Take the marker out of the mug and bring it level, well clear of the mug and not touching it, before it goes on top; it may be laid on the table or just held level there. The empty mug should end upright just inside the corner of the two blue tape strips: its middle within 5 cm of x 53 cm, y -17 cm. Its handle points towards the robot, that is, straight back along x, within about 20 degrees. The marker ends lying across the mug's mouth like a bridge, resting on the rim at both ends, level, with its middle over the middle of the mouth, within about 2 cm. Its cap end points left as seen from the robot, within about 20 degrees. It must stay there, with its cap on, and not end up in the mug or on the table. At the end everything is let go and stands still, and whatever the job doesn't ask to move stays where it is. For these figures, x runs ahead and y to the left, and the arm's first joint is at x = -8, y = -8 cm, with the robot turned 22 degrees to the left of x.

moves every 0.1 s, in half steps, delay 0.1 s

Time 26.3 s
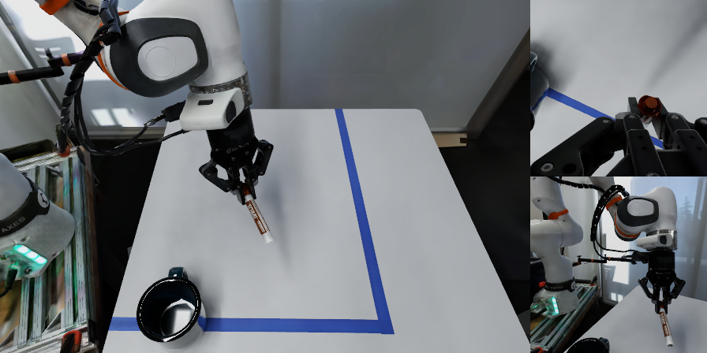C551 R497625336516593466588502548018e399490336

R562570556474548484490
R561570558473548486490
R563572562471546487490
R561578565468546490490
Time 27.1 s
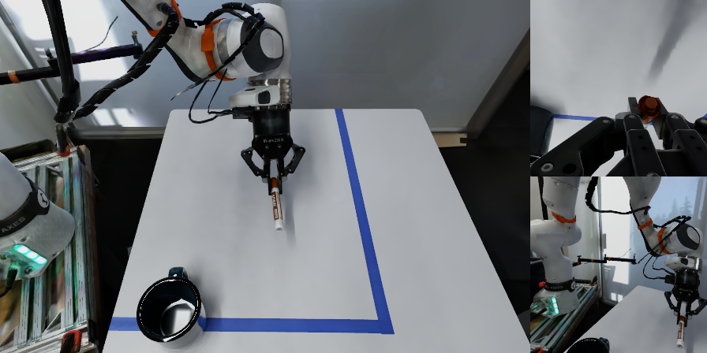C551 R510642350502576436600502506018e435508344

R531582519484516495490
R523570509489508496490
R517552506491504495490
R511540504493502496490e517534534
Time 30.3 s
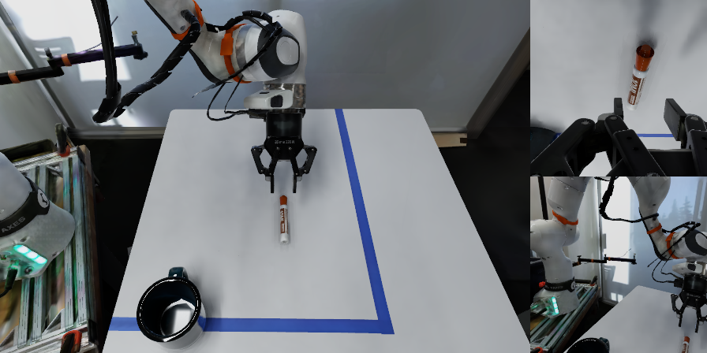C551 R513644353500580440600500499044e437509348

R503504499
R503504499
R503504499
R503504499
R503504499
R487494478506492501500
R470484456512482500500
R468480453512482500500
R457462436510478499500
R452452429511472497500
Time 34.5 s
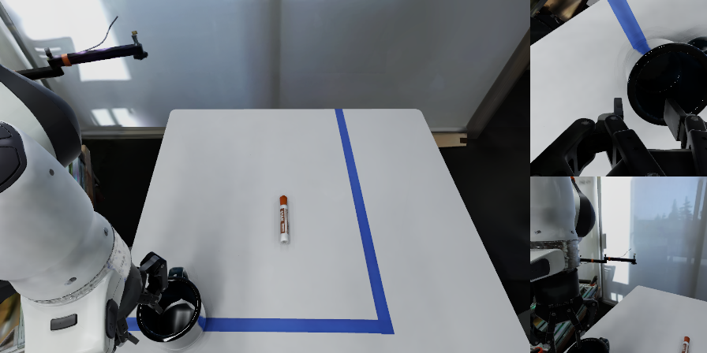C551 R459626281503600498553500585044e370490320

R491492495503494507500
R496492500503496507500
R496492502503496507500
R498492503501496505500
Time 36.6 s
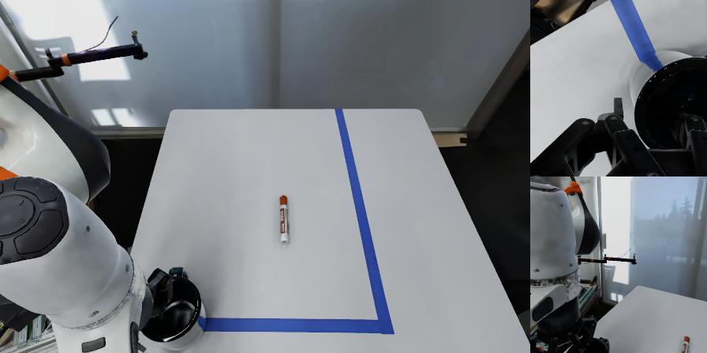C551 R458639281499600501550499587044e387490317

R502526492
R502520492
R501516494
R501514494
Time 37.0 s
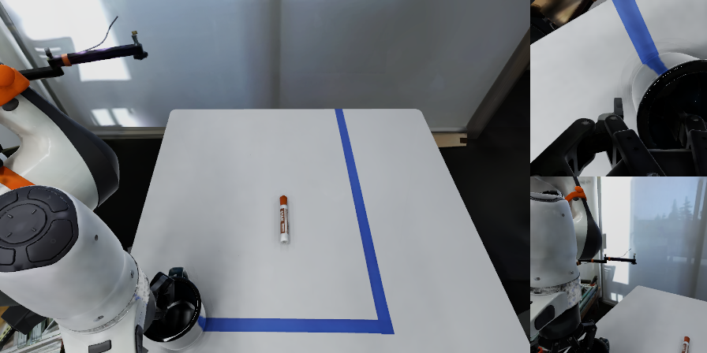C551 R458641281499600501550500587044e391490317

R501514494
R501514494498502496460
R501514494498502496460
R499512495498502499460
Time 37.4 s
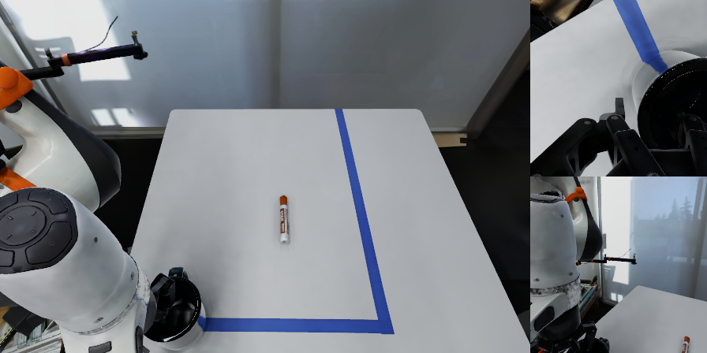C551 R458642280500600501550499587031e392490318

R497510498498502499469
R497506501500500500479
R498502503500500500488
R496502502500500500488
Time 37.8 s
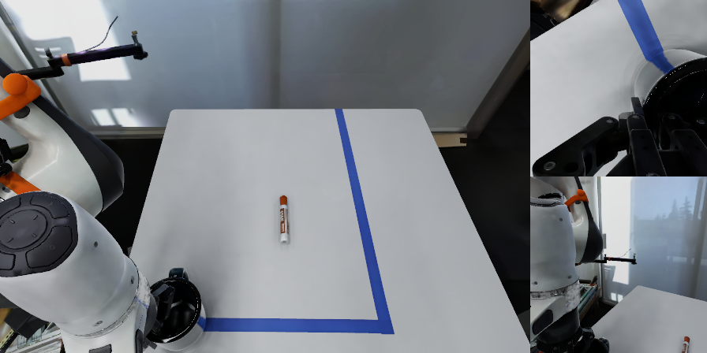C551 R458643280500600500550500586013e394490318

R496502502500500500488
R496496502
R496492502
R496476502
R496462502
R496438502
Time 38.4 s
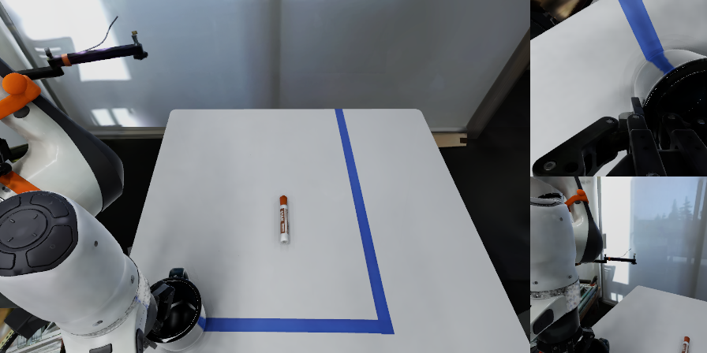C551 R458643280499600499549501587012e392490318

R498416503
R503420502502506497490
R505432499500506496490
R505448496500506496490
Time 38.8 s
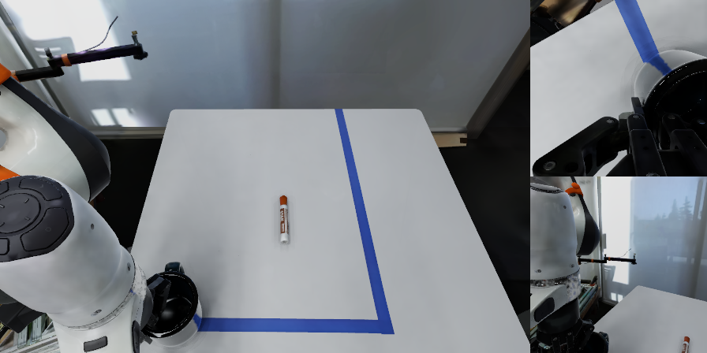C551 R458637281499600501549500587012e385490317

R500462496
R499470495
R499472495
R500474496
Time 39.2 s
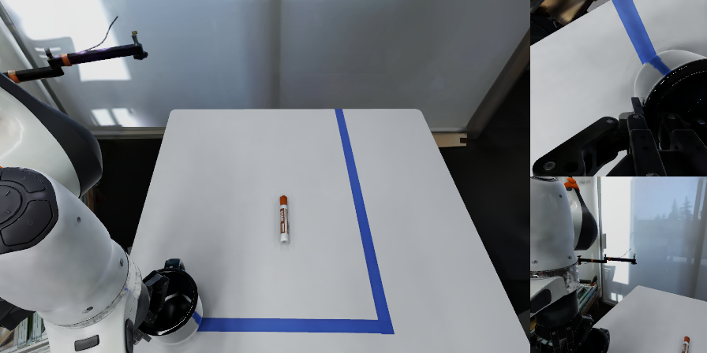C551 R458635281499600501550500587012e380490317

R502478497
R502486497
R501494498
hold
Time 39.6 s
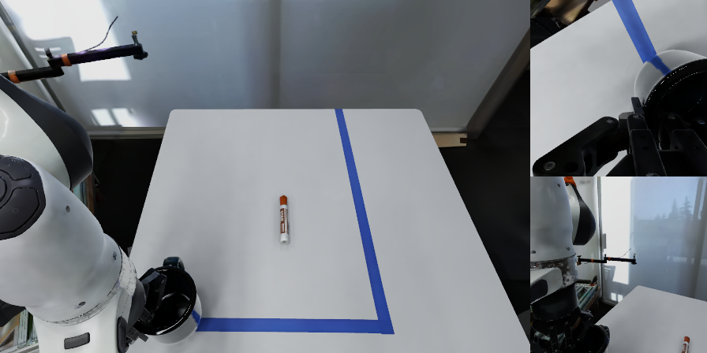C551 R458631280501600501551499586012e377490317

R500506500
R500506500
R500506500
R500506500
R500506500
R500506500
R501504498
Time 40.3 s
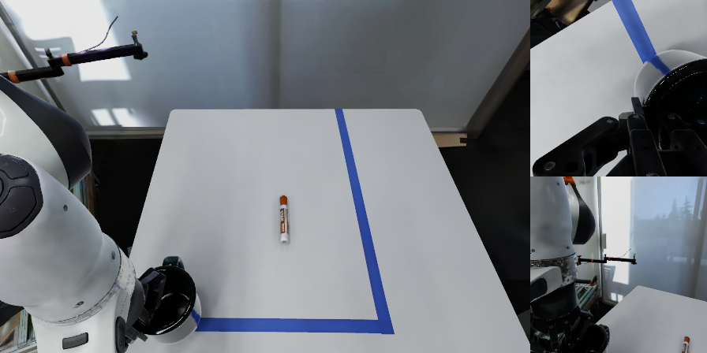C551 R458632280500600501551499586012e376490317

R503504499
R505502499
R505500499
R505498499
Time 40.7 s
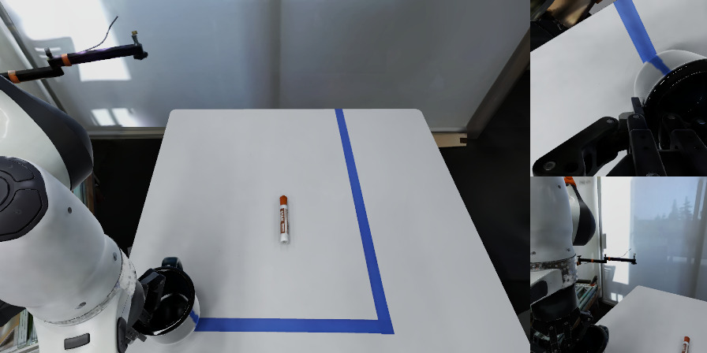C551 R457632280499600501551500586012e377490317

R505498499
R504500500
hold
hold
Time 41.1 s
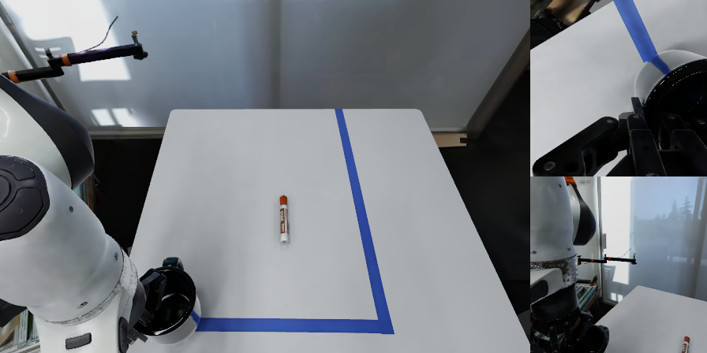C551 R458632280500600500550500586012e377490317

hold
hold
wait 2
R521498512500488500490
R544496524500478500490
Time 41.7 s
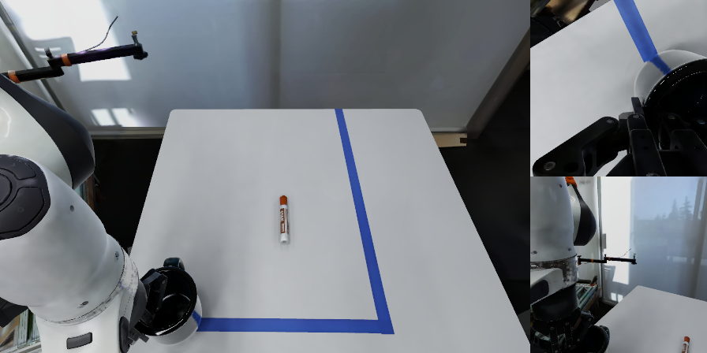C551 R458632280500600500550500587012e378490317

R568494534500466500490
R582492538500458500490
R575494531502460501490
R575496527501458503490
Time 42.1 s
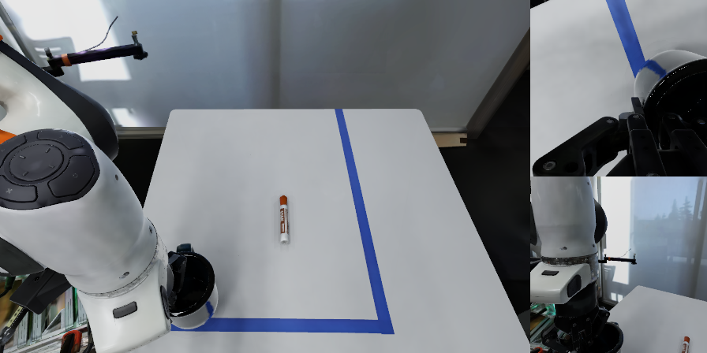C551 R469630287501600500535500594012e384490317

R576498525501456503490
R568498520501460503490
R572498520501458503490
R576496520501456503490
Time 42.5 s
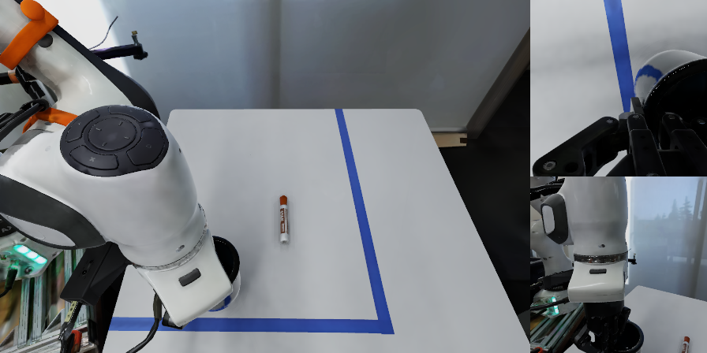C551 R480630293501600500517500599012e393490320

R568496515500460504490
R572498516500458504490
R576498518500456504490
R563498515501460505490
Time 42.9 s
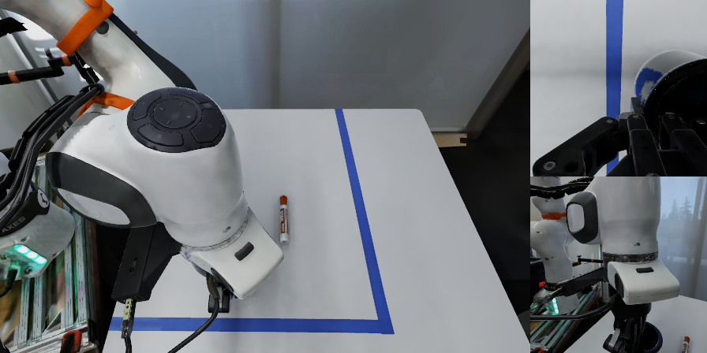C551 R492629297503600499497501600012e402491324

R570498516500458507490
R576500518500454507490
R565500516502460508490
R572502513502458508490
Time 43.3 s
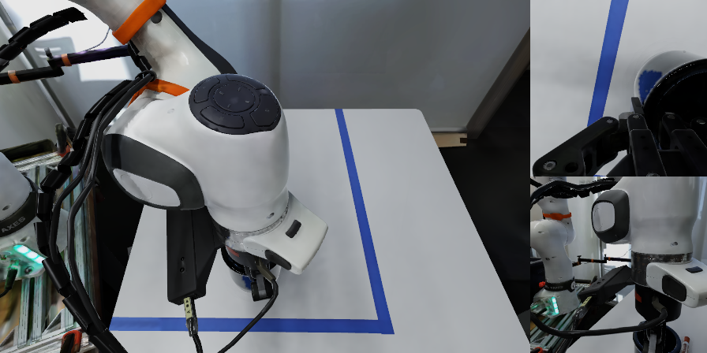C551 R503629300503600499477502597012e411493330

R577502512503456507490
R564502506503462507490
R572504501503460507490
R576506497503456507490
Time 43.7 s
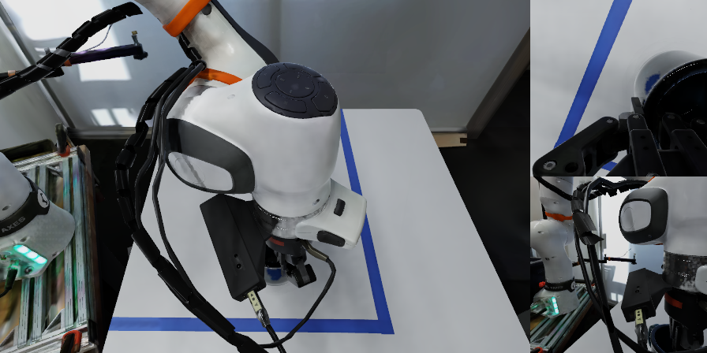C551 R514629303502600498459503591012e420497335

R564504494505462508490
R571506491506460506490
R579506489506456506490
R566504488506462506490
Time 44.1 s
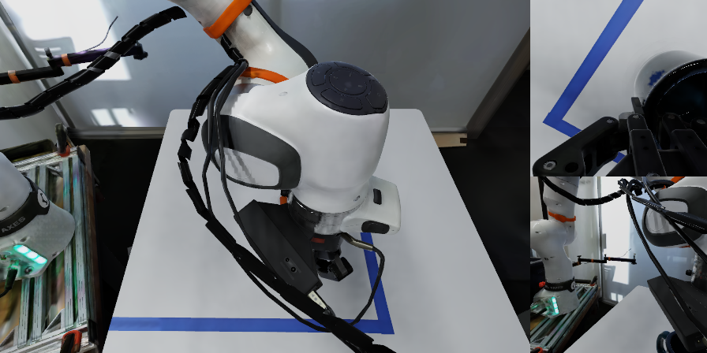C551 R525630304502600498441503581012e428501337

R573506488506460506490
R579508489506456506490
R569506490506462506490
R570520489506464506490
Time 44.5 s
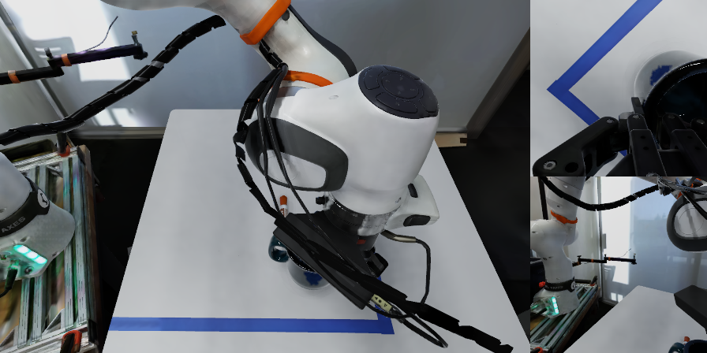C551 R536631304502600497427503568012e436507337

R572536490506462506490
R554532488507470504490
R538542488507478504490
R522546487507486504490
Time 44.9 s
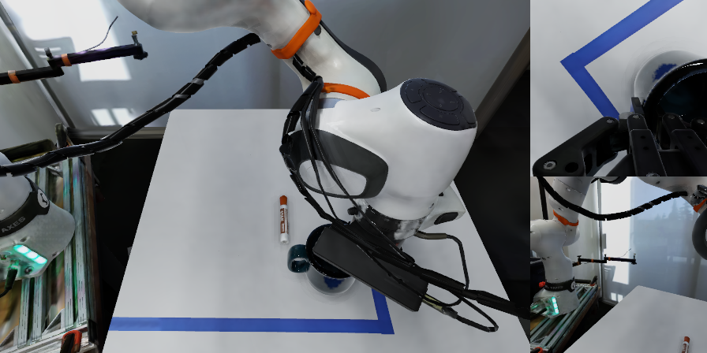C551 R545636304501600497418503557012e443513336

R512538488507492504490
R507530488508494502490
R506518487506496501490
R507508485507496500490
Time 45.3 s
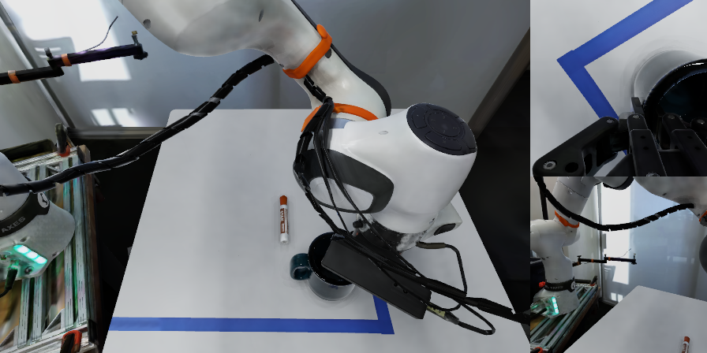C551 R545642304499600497416501555012e447517336

R504506486507498500490
R503506488507498500490
R503506488504498500532
R503506488504498500532
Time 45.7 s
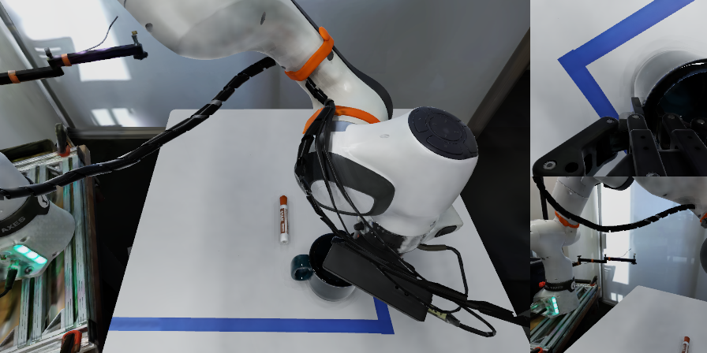C551 R546643304500600498416501555013e447517336

R503506488504498500531
R500508488504498500522
R497504489504498500513
R496498491
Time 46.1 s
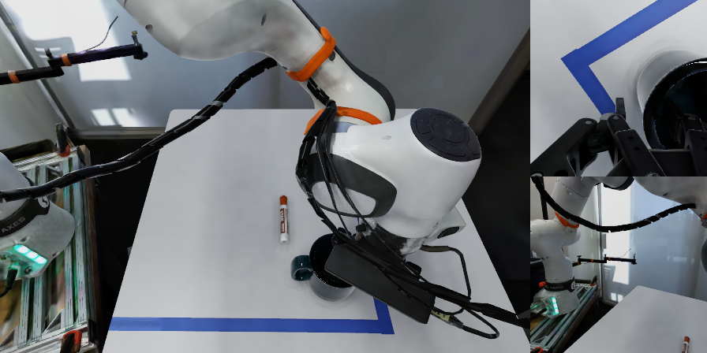C551 R546643303500600499416501554044e447518335

R498478496
R499460502
R496432507
R490408505
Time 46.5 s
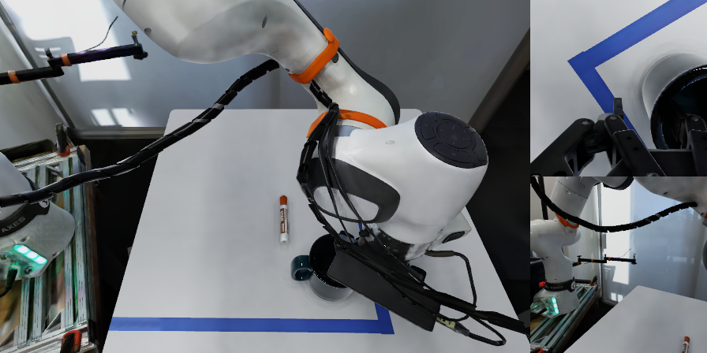C551 R548640302502600499416502554044e446517334

R484420504
R478442498
R474468493499500506500
R473488491496500507500
